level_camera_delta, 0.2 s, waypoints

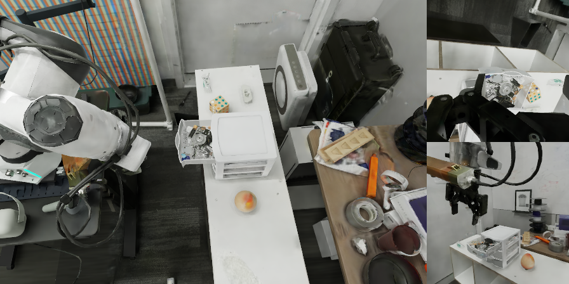R -202 626 307, 2 94 35, -29 -33 90, 88. Camera 1263, 0 89 45, 100 0 0

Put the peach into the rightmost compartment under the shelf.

R510509497500502497500
